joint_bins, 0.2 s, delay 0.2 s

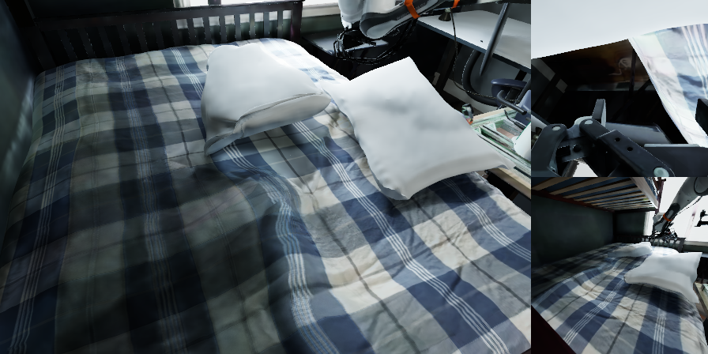R joints -33 41 -27 -84 -28 117 74, 302 -656 299, -56 -36 -75, 80 -49 -36, 83. Camera 1167 383 749, -30 -68 -67, -92 39 1

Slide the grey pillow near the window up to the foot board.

120 136 130 138 132 125 121 243
